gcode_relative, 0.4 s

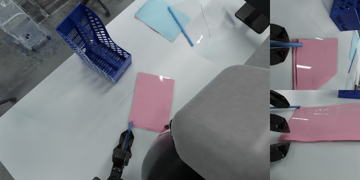R 70 -43 20, 42 57 -71, -41 -57 -71, 22. L 133 159 26, 62 -54 -57, -64 -77 3, 12. Camera 158 112 860, 20 -9 -98, -41 -91 0

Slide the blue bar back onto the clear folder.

T1 G91 G1 X0.0 Y0.0 Z0.0 A0.0 B0.0 C0.0 S22.4
T2 G91 G1 X-1.3 Y-1.8 Z-0.1 A0.0 B0.0 C0.0 S0.0
